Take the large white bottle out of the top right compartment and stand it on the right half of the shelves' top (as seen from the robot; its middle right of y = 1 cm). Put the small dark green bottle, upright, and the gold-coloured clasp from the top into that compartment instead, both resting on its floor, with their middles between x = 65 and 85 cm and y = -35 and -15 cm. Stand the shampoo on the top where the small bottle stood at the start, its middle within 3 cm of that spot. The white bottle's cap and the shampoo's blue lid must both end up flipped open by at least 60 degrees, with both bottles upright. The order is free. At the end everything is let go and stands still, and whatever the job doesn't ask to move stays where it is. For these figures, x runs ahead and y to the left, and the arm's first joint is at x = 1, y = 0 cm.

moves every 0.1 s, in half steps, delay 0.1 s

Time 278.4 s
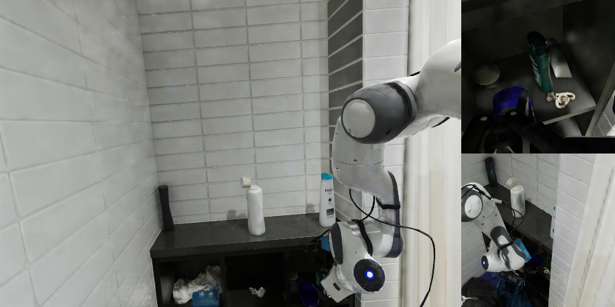C507 R592643439514555582596512476084e582497352

R511326506523502486500
R508316506524502485500
R508310506524502485500
R508310506526502486500
R510312504526502486500
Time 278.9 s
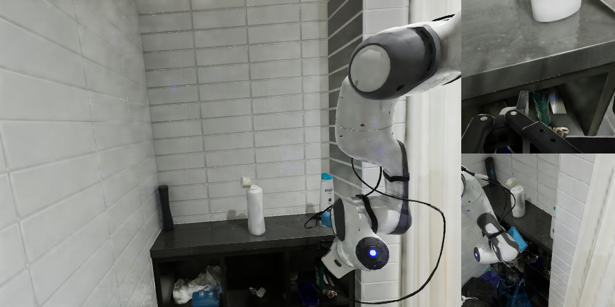C507 R592614439516544588597508478084e582478341

R510314507526502486500
R511314509526502486500
R508326523526502486500
R508338534526504486500
R506368561526504486500
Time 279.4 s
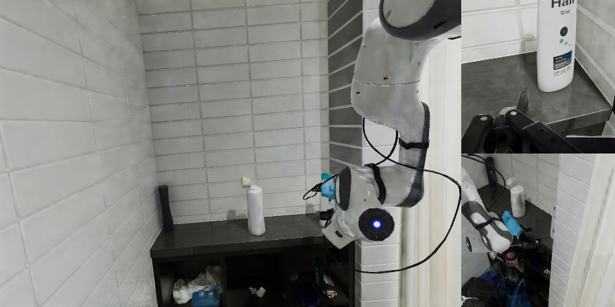C507 R593585440518531593598505479084e586462329

R504394582524504485500
R504430579520504486500
R501458574516504490500
R500476564513504493500
R500486558510502493500
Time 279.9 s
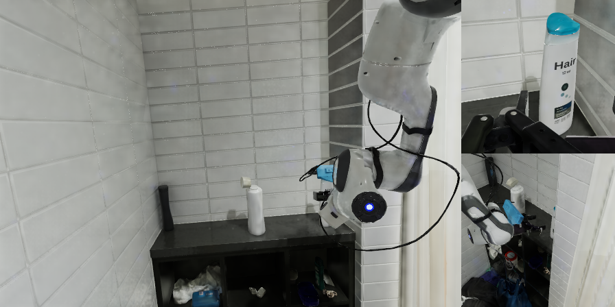C507 R593573448520523595598502479084e588459326

R502490557510504493500
R503492558510504493500
R502490554509504495500
R502492548509504495500
R503490544509504495500
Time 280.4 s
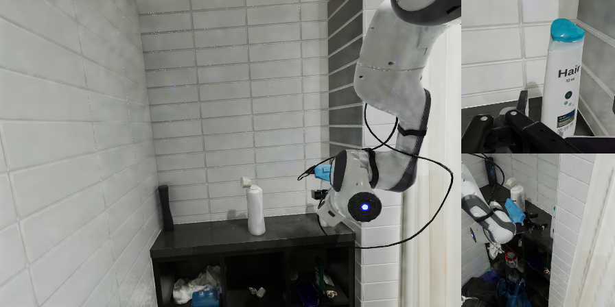C507 R593573451520521596598501480084e587460327

R503490541507504496500
R503490538507504496500
R503490538507504496500
R501492533507502496500
R498496524
